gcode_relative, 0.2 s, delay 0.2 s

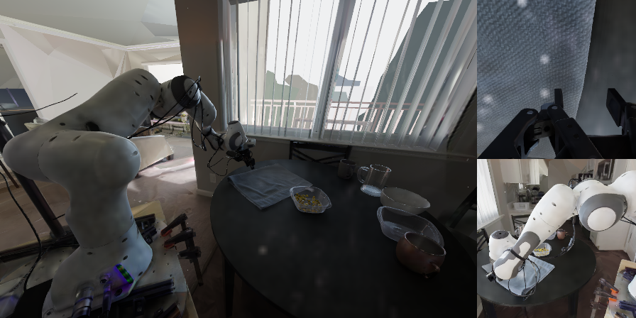R 718 329 47, 39 -2 -92, 1 100 -1, 50. Camera 108 -425 530, 51 76 -40, 83 -56 1

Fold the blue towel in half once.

G91 G1 X0.5 Y1.8 Z-5.7 A0.3 B0.0 C0.0 S49.5
